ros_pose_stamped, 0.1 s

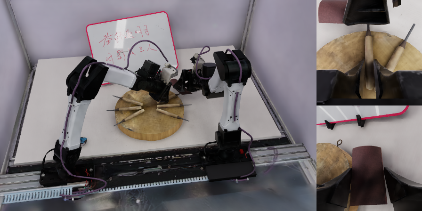R 400 -197 65, 79 53 -31, 42 -83 -35, 66. L 316 -113 64, 34 -69 -64, -89 -45 1, 15. Camera -739 62 1041, 72 -10 -69, -13 -99 0
right_pose: {position: {x: 0.3995, y: -0.1969, z: 0.0645}, orientation: {x: -0.806, y: -0.085, z: -0.518, w: 0.275}}
right_gripper: {position: 0.0662}
left_pose: {position: {x: 0.3164, y: -0.1128, z: 0.0641}, orientation: {x: 0.774, y: -0.471, z: 0.357, w: 0.227}}
left_gripper: {position: 0.0154}

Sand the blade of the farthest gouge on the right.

right_pose: {position: {x: 0.3853, y: -0.1972, z: 0.0593}, orientation: {x: -0.810, y: -0.084, z: -0.505, w: 0.286}}
right_gripper: {position: 0.0464}
left_pose: {position: {x: 0.3062, y: -0.0990, z: 0.0395}, orientation: {x: 0.793, y: -0.474, z: 0.318, w: 0.210}}
left_gripper: {position: 0.0000}
